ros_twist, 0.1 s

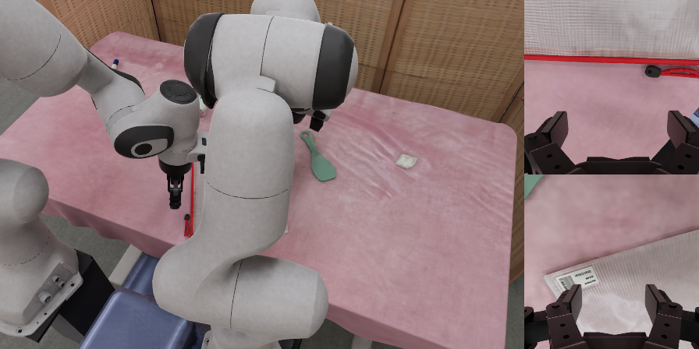R 530 -110 56, -11 34 -94, -98 -17 5, 55. L 270 52 70, -7 17 -98, -88 -48 -2, 85. Camera -217 -372 943, 56 22 -80, 37 -93 0

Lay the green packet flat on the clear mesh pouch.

right_twist: {linear: {x: 0.028, y: -0.042, z: 0.015}, angular: {x: -0.16, y: 0.02, z: -0.45}}
right_gripper: {position: 0.055}
left_twist: {linear: {x: 0.083, y: 0.082, z: -0.001}, angular: {x: -0.03, y: -0.04, z: 0.11}}
left_gripper: {position: 0.085}
